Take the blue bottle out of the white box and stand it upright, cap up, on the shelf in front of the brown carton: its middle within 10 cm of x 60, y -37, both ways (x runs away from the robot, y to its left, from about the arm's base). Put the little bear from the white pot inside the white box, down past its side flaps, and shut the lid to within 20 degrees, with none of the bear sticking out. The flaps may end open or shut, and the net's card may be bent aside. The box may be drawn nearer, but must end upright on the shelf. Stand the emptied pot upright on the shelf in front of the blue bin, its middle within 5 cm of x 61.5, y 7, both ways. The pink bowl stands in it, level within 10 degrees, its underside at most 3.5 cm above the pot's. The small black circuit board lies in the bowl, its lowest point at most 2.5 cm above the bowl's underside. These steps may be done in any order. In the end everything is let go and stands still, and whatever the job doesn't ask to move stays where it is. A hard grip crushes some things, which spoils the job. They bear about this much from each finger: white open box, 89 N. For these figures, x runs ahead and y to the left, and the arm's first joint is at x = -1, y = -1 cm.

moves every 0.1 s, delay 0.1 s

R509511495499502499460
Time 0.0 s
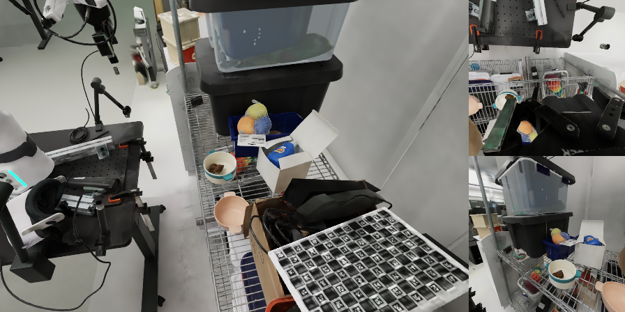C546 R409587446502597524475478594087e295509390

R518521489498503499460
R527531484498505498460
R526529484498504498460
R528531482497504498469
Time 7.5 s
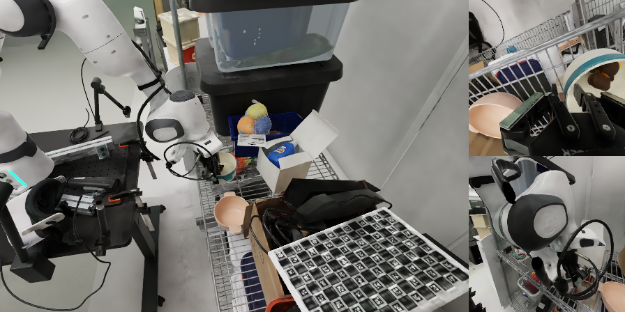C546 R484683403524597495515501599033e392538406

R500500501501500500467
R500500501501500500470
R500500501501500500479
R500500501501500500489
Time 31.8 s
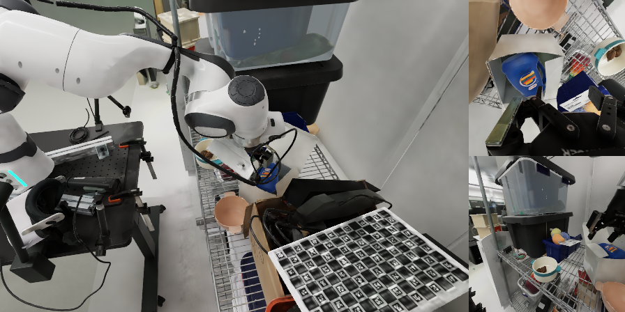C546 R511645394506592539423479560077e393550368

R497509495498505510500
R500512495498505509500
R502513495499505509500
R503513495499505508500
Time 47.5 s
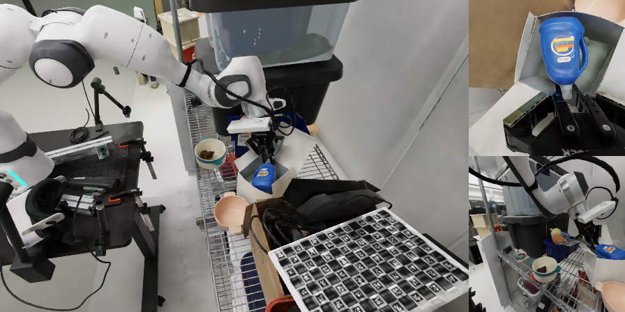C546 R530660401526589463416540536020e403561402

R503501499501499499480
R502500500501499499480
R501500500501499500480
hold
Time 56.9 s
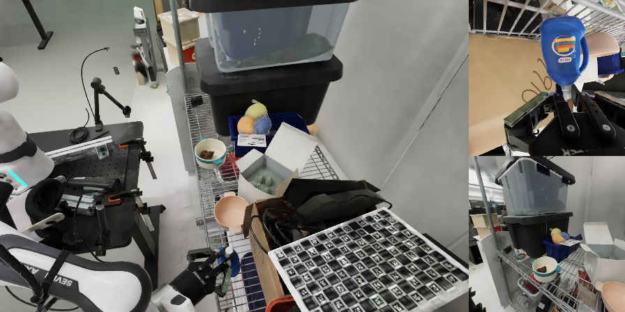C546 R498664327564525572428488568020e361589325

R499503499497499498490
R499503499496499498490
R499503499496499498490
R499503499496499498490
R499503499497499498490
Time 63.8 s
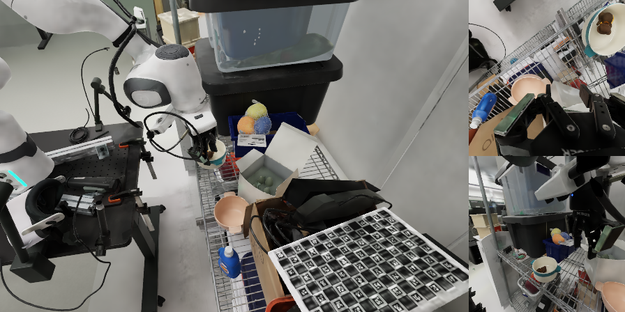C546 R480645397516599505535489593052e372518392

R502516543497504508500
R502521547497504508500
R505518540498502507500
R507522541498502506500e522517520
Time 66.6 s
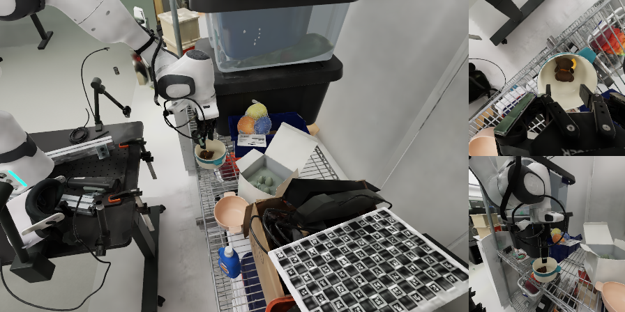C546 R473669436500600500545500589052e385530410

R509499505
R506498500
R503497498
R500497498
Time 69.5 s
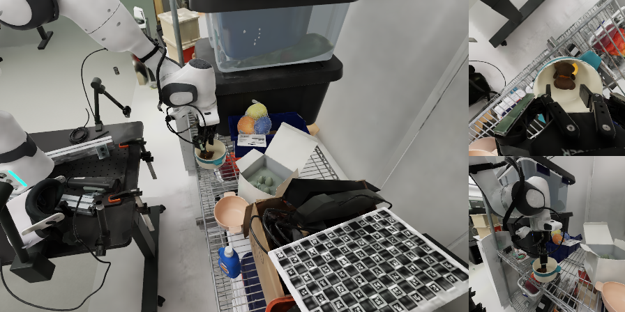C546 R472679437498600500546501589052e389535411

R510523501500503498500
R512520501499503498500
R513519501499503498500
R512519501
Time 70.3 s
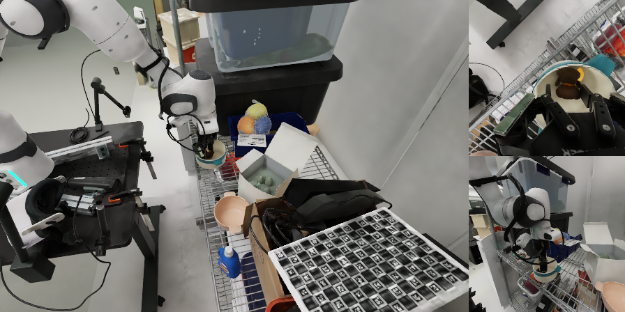C546 R472686437498600501547500588052e392539411

R512514501
R512512501
R511510501
R510509501
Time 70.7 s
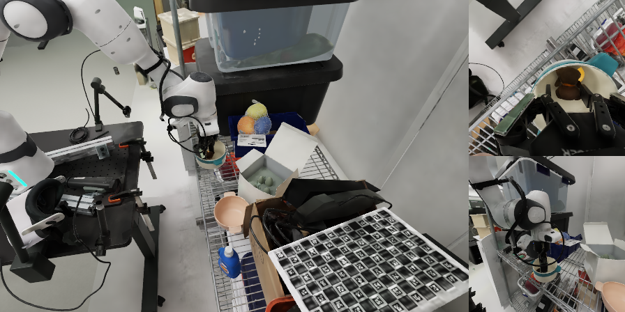C546 R473687437499600501548500588052e393541412

R506507501
R503504501
R502502501
R502502501
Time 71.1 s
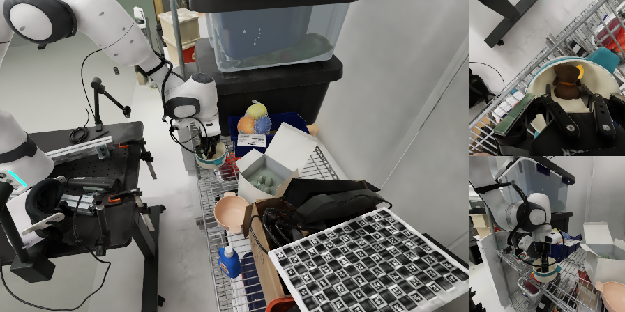C546 R474689437500600499549500587052e394542413

R502502501
R502502501500500500460
R502502501500500500460
R501503502501499500460
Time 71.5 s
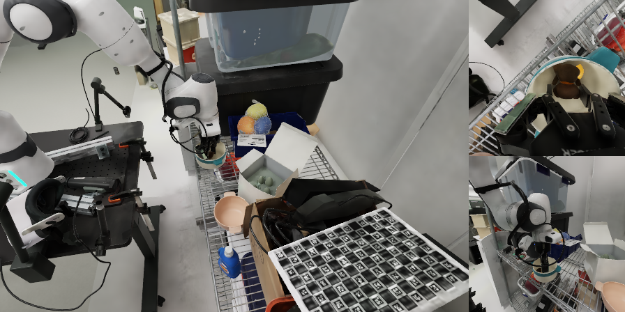C546 R475689437500600499549500587039e394543413

R499502501501499500461
R499499500501499500470
R499498500501499500471
R499497500500499500471
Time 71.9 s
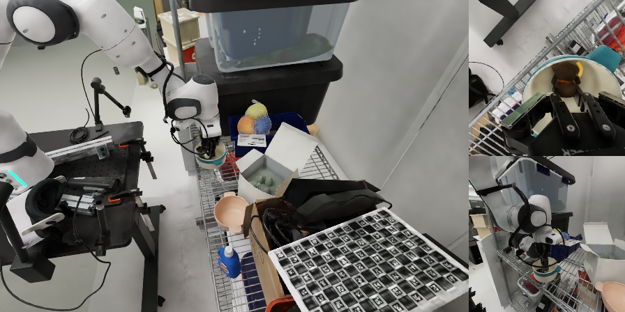C546 R475690437500600499548500587028e394544413

R498498500
R498498500
R498498500
R498498500
R498498500
R498498500
R498498500
R498498500
R498498500
R498498500
R498498500
R498498500
R498499499
R498499499
R498500499
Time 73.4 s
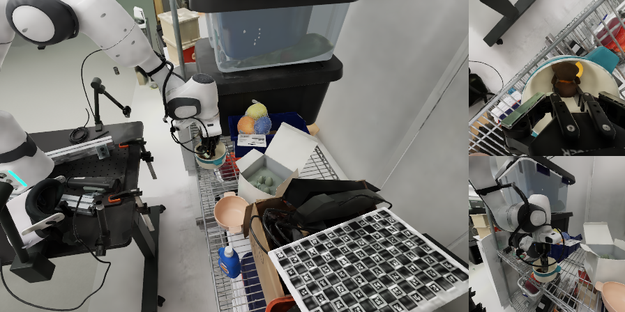C546 R475689437500600500548500588028e394543413

hold
hold
R500482499
R501465499
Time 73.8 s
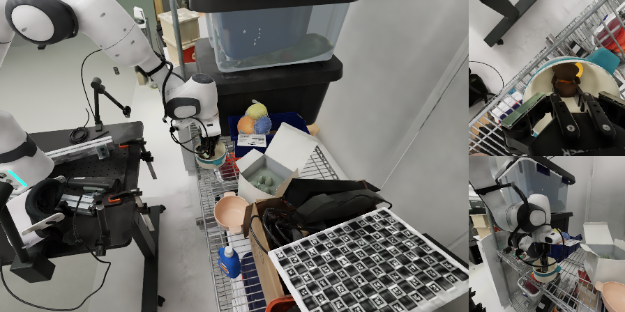C546 R474689437500600499548500588028e393542413

R501450498500499500490
R500441496499497501490
R501440490497492501490
R503444485495487501490
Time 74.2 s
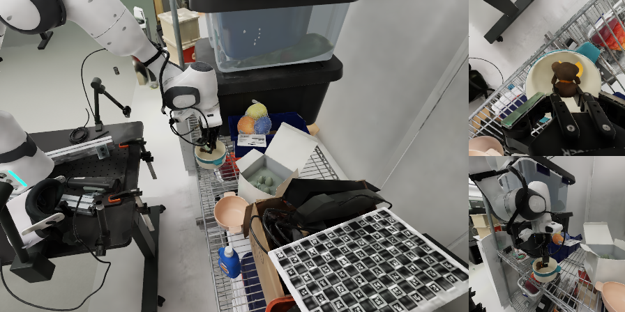C546 R477675437503600499545500589028e389535411

R506450480493482500490
R509455478491478500490
R511457476491476500490
R513458476490475500490
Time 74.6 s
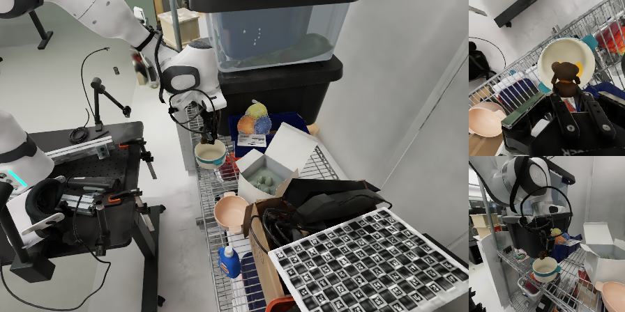C546 R480660432506600493526505596028e383528409

R516458475490475499490
R519458475490475499490
R525463473490475499490
R531468472490475499490
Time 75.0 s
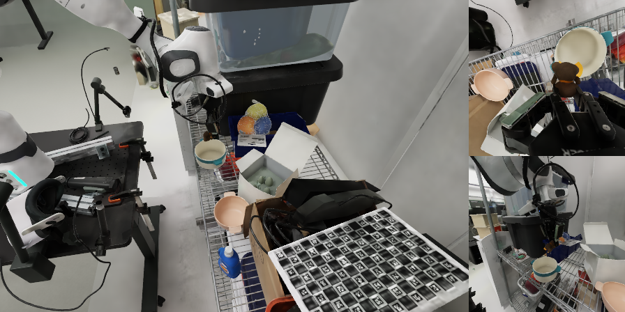C546 R485648425512598486501514599028e379524407

R538477470490476499490
R543484470490478499490
R537491476492483500490
R542499478492484500490
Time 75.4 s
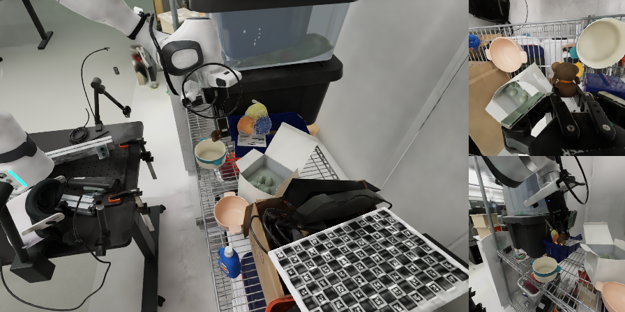C546 R494641417519596481479523595028e379524405

R546505478492484500490
R549508478493484500490
R553510476493484499490
R556510475493483499490
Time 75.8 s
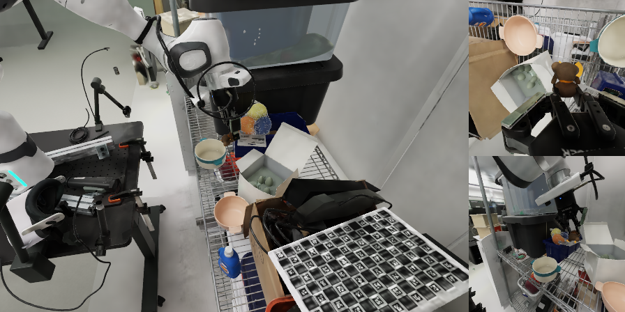C546 R503640411523595478464529589028e383528404

R557510477493483498490
R559510477494483497490
R557511479494484497490
R553511481495485497490
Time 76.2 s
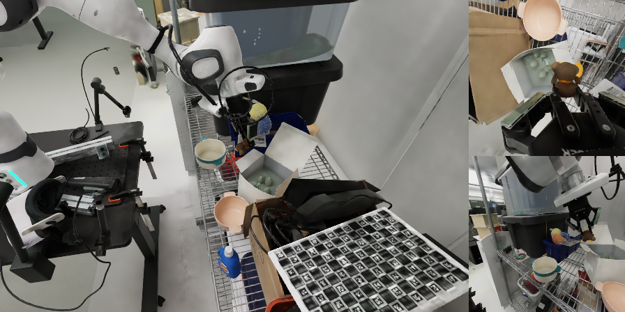C546 R515641403528593476450535579028e389534402

R547510486496488498490
R541509489497490498490
R537508492497491498490
R532507493498492498490
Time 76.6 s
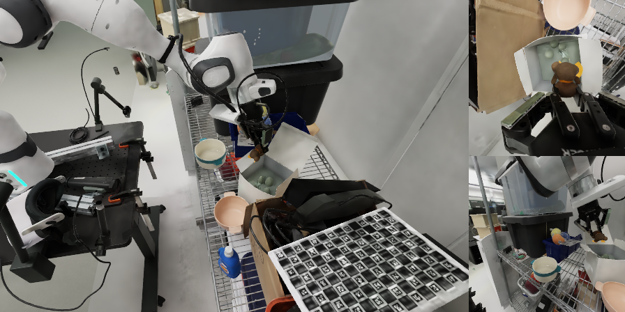C546 R523642399531592476442539572028e393540400

R528507495498494498490
R526506495499495498490
R523506496499496498490
R522506497499496498490
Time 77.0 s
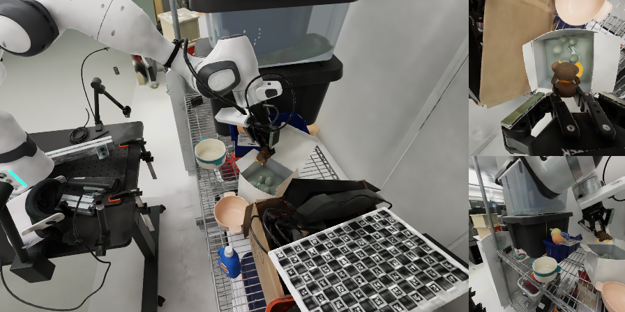C546 R528643397533591476439540568028e396543399

R521507496499496498490
R521507496499496498490
R518507497500497499490
R516506499
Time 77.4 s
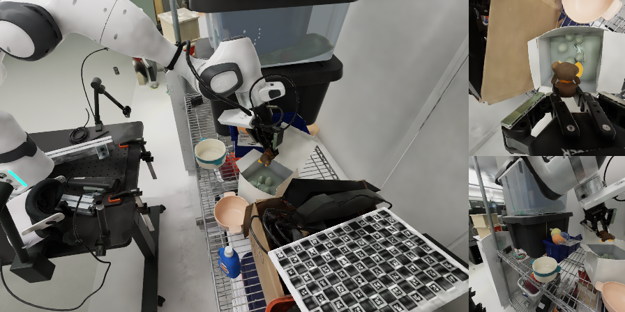C546 R530643396534591476437542565028e397545399

R514506500
R512506501
R511506501
R510506500
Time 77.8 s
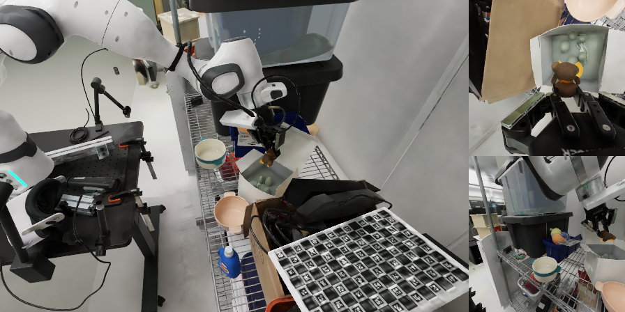C546 R531643396535591476436542565028e397547398

R510505500
R508503499
R506500499
R502498500
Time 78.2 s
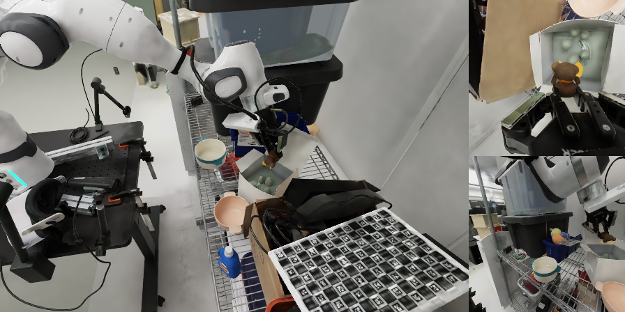C546 R534645396536590477436542565028e399549398

R500497500
R497497501
R496498500
R496499500
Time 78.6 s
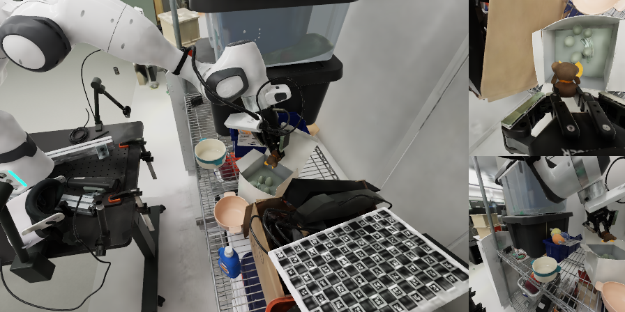C546 R534645396536590477437542565028e399550398

R496499500
R497499500
R497499500
R497499500
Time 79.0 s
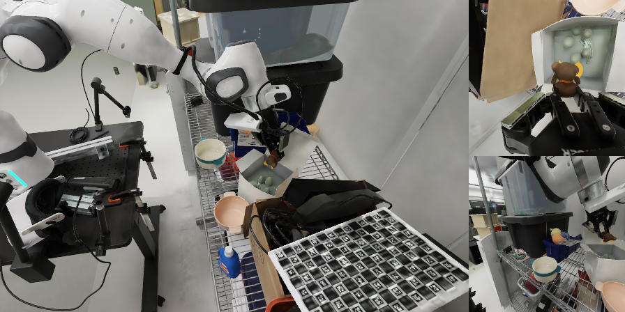C546 R534645396535590476436542565028e399550398

R498498500
R498498500
R498498500
R498499500
R498499501
R498500501
R497501501
R498501501
R498501501
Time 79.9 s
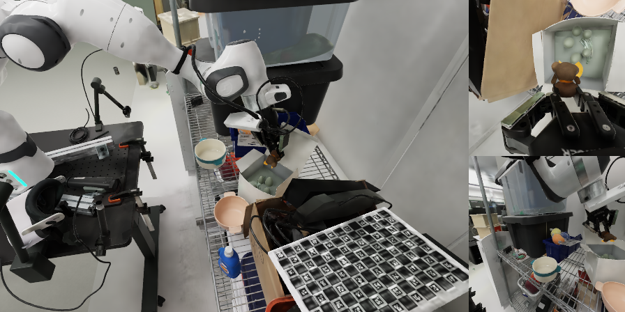C546 R534644395535591476436542565028e399550398

hold
hold
hold
hold
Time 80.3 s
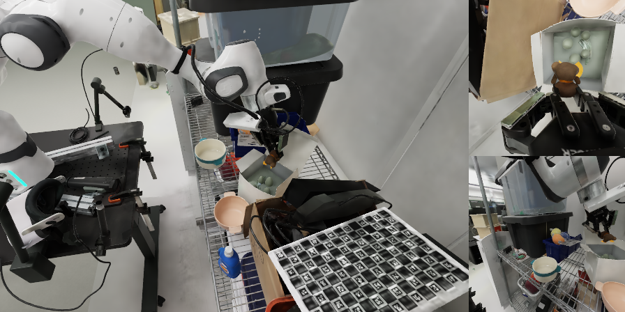C546 R533645396535591476436542565028e399550398

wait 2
R505513495500499499490
R510527491500498499490
R515537488
R520542488500497498490
R522535490501498497490
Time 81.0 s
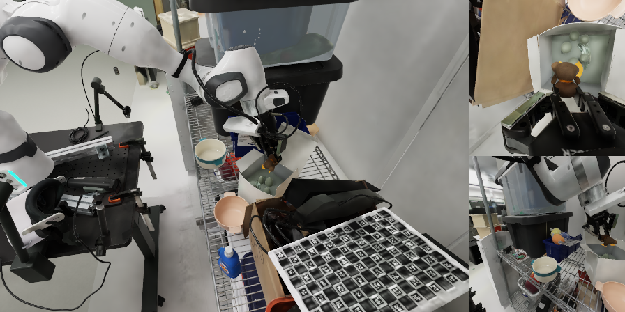C546 R532651394533591476435541564028e400552397

R525530491501498497490
R525525493501498497490
R525522494500499497490
R523520494500499497490
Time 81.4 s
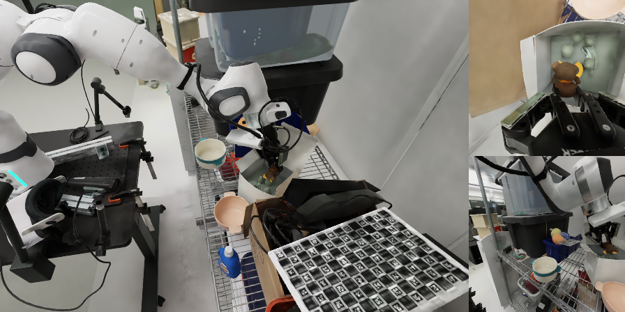C546 R535658392534591476434541563028e402559397

R521519495500499497490
R519517494500499497490
R518516494
R517515494
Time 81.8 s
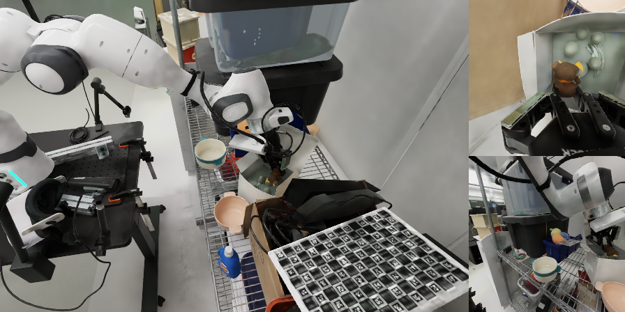C546 R537662391534591476434541563028e404563397

R515513495
R515513496
R514513496
R513511496
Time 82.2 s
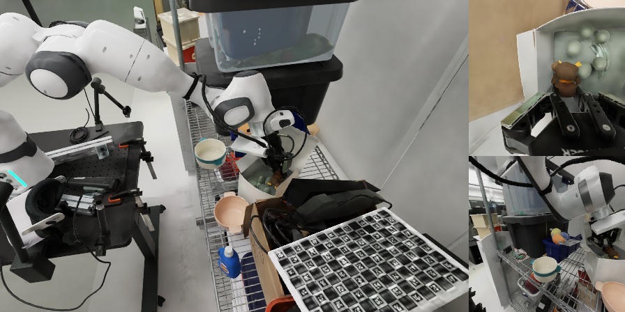C546 R539663391535591476434542563028e405566397

R512510496
R511508497
R510507497
R509507497501500499523
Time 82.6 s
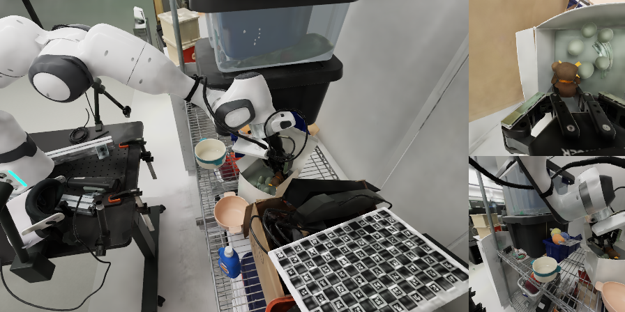C546 R539664390535591476435542563028e405568397

R509507497501500499523
R508506497501500499523
R508502497500500499516
R507497499500500498507
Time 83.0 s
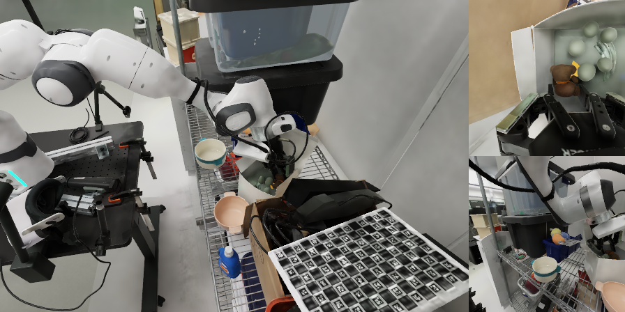C546 R540667390535591477434542563052e405571396

R505494500
R502494501
R500495500
R498498500
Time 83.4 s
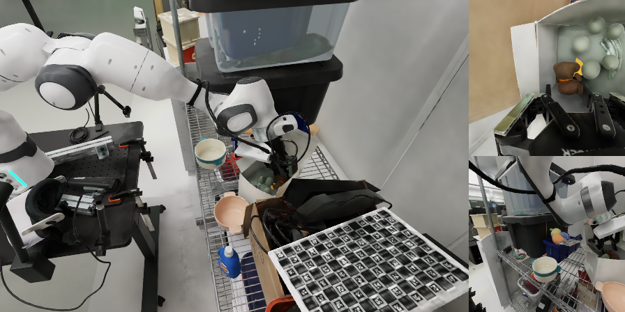C546 R542666390537590477435542563051e406573396

R497499499
R497499499
R497499499
R497499499
R497499499
R497499500
R497499500
R497499500
R498499500
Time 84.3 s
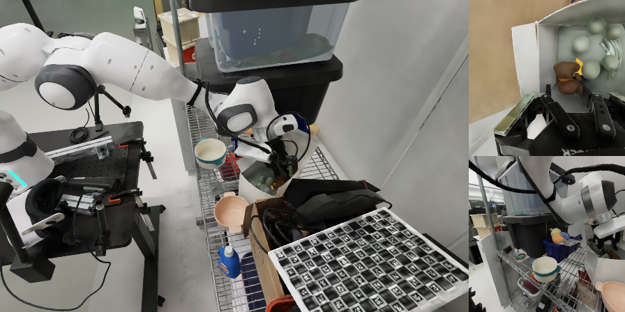C546 R542666390536590477435542563051e406572396

hold
hold
hold
hold
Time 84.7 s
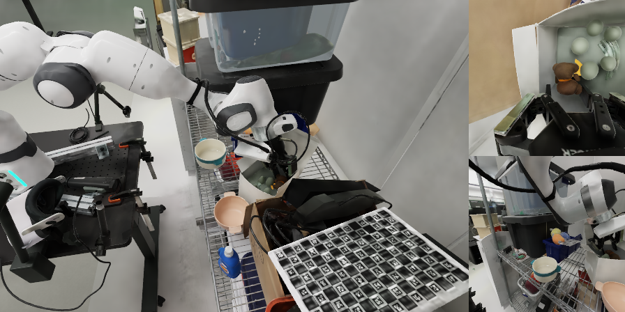C546 R541666390536590477435542563051e405571396

hold
hold
R494483505
R487465509
R482453513501502499500
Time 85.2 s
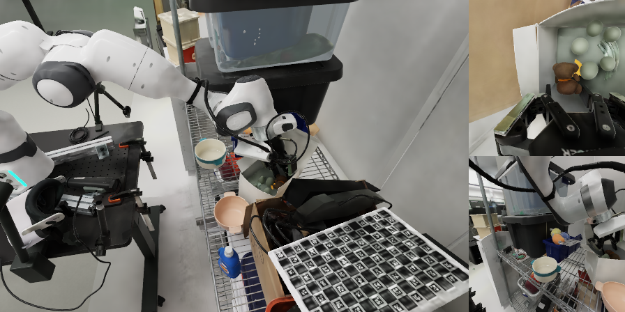C546 R541664390537590477435543562051e405568396

R478446514502505500500
R479451513504510499500
R480461511506514498500
R483472509509519497500
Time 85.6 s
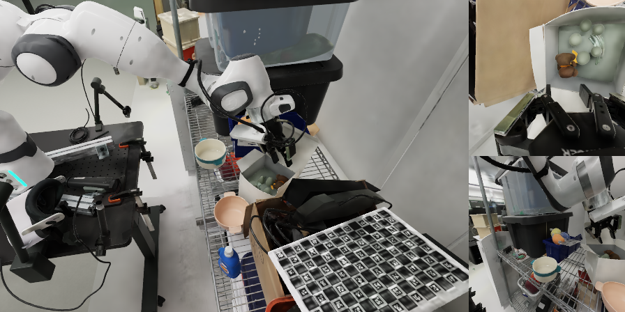C546 R538648394539590478440543568051e401555397

R486480507510522496500
R490484506512524495532
R494484505512525495532
R497484505512526494529
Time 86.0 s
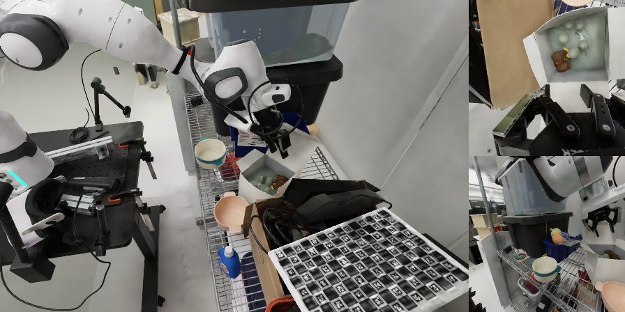C546 R535642396538590479458537583064e398548398

R498484505512526494520
R499484506512526493511
R499484506512525493500
R499484506512525493500
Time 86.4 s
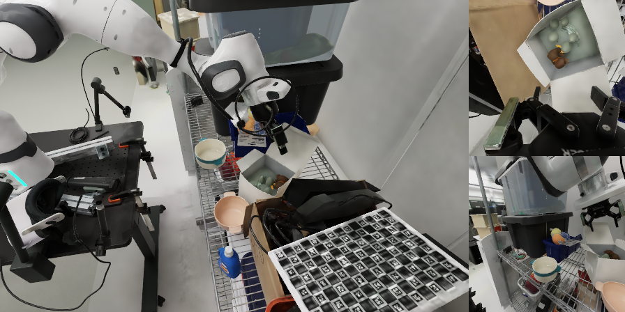C546 R534637397539590479482529594084e397545399

R500484507513525493500
R502484508513525493500
R504485509513525492500
R509486514512525492500
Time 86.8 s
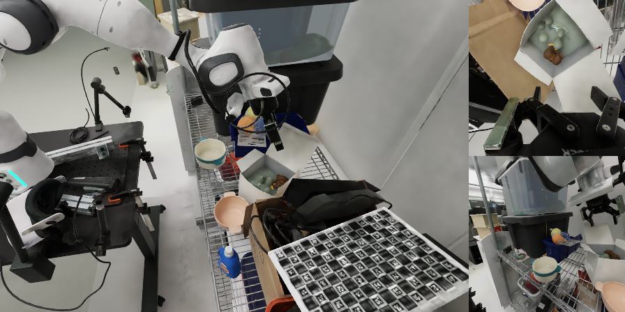C546 R534633398540590480507518598084e395543401

R514487518512525492500
R523488524512525492500
R531488529512525492500
R536495530511523493500
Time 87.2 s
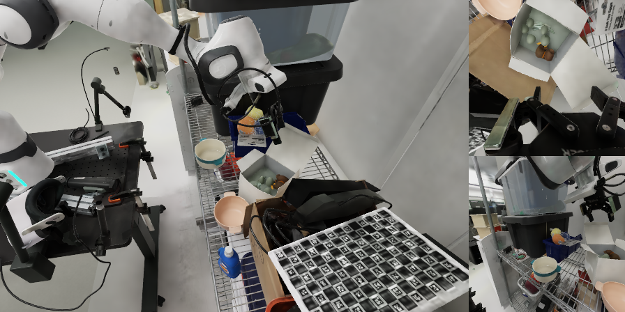C546 R537629402542589481532505595084e395544404

R539504531510521494500
R535520526508516496500
R531533521505511497500
R525544515503506498500
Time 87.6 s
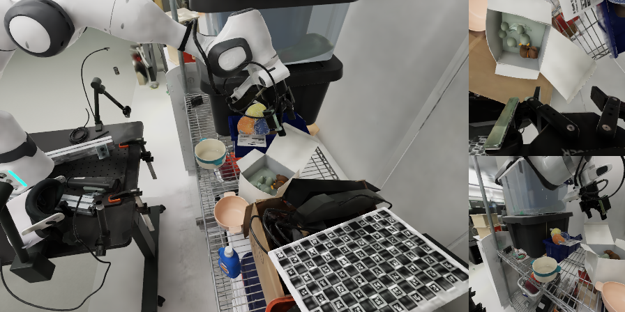C546 R543630409543588481548496588084e399551407

R520550512502504499500
R512542507
R507532503
R500516497
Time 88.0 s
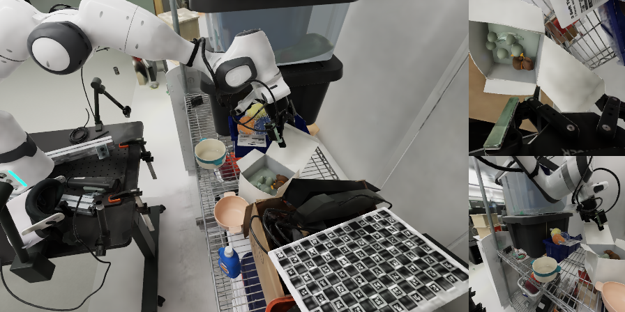C546 R545643409541589480551496586084e402559408

R493505493
R483493487
R474484482
R465481477
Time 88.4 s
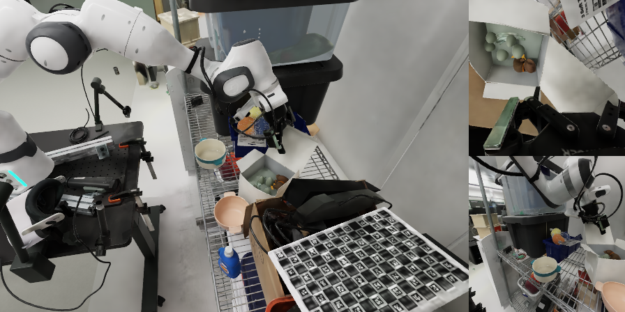C546 R543644405544588480550494586084e401556407

R459481473
R464486479
R462491479502499506500
R460495478504499509500
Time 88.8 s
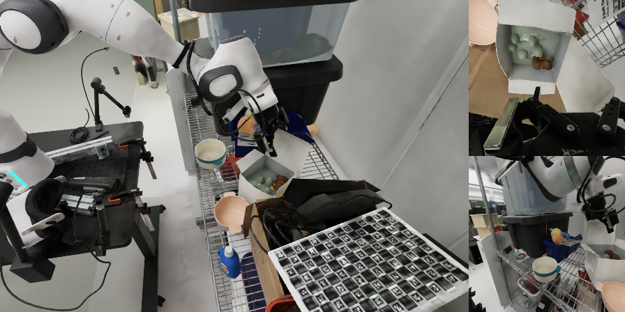C546 R534640396542589480553494585084e396545404

R462497479505498510500
R461504478507499514500
R460510479509499517500e493488484
R465512483509500517500
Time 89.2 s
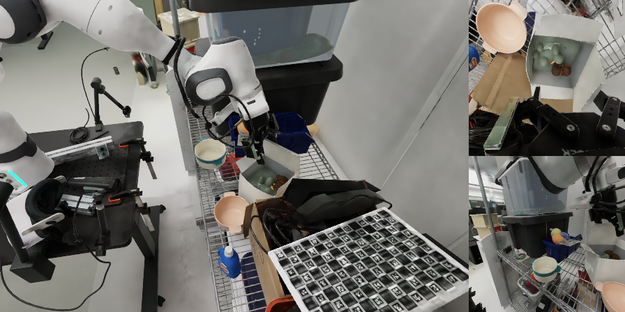C546 R523641387532593484554496584084e393539399

R470519486510500517500
R473525489510500518500
R480524493510499515500
R489526495509499513500
